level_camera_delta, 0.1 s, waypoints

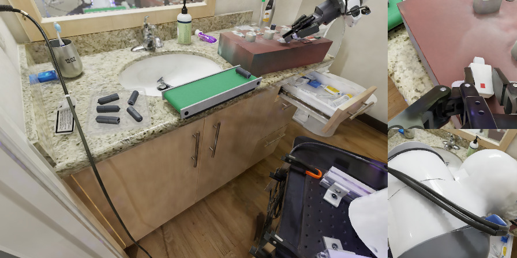R 365 236 751, -75 66 4, 7 2 100, 24. Camera 354, 3 70 71, 100 -4 0

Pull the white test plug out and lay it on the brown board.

R505504511501500503476
